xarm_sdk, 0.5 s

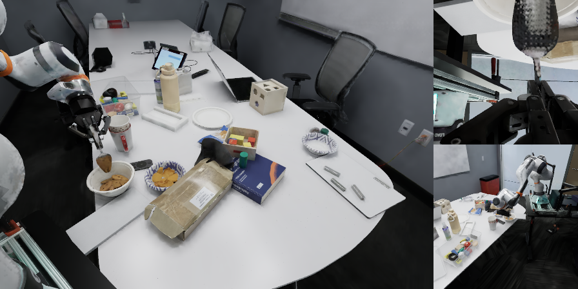R 343 303 186, -26 -78 -57, 95 -32 1, 8. Camera 93 -330 639, 65 46 -61, 60 -80 3
arm.set_servo_cartesian([343.4, 303.2, 186.0, 179.2, 55.3, 70.5])
arm.set_gripper_position(73)

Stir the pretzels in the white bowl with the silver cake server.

arm.set_servo_cartesian([378.9, 288.6, 160.1, 179.1, 54.8, 69.2])
arm.set_gripper_position(0)
